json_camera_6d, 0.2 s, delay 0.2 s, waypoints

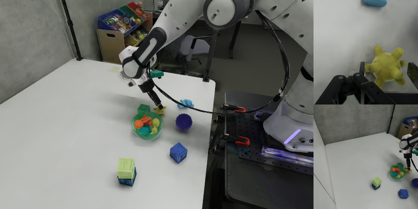R 15 8 931, 50 78 38, 28 28 -92, 68. Camera 663, 0 -76 -65
{"arm": {"position": [0.015, 0.008, 0.931], "rotation": [0.822, -0.564, 0.076, 0.276, 0.278, -0.920], "gripper": 0.068}}

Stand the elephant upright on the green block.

{"arm": {"position": [0.015, 0.007, 0.931], "rotation": [0.820, -0.569, 0.065, 0.271, 0.286, -0.919], "gripper": 0.068}}
